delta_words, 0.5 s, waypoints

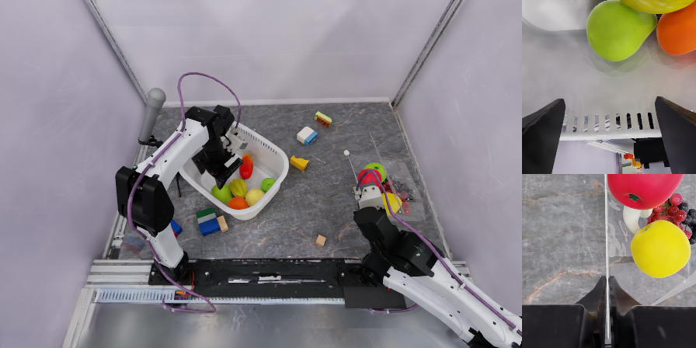R 311 730 271, 14 55 82, 92 -37 9, 2. L -182 707 394, -1 100 -1, 74 0 -67, 83. Camera 853, -3 87 50, 100 3 0

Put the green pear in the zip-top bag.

R right 13 up 14 away 12 tipnear 7 ccw 1 tipleft 5 close 2 L down 58 away 4 tipnear 6 cw 6 tipright 17 open 1
